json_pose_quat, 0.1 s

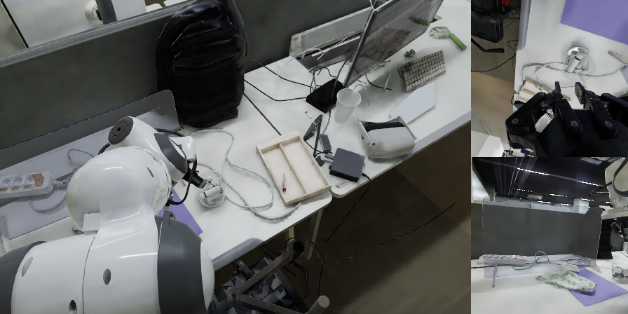R 401 -258 238, -3 -43 -90, 95 27 -16, 32. Camera -114 -67 1078, 51 -32 -80, -53 -85 0
{"arm": {"position": [0.401, -0.258, 0.238], "rotation": [0.120, 0.573, 0.788, -0.187], "gripper": 0.032}}

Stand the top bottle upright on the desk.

{"arm": {"position": [0.446, -0.296, 0.177], "rotation": [0.162, 0.677, 0.693, -0.185], "gripper": 0.033}}
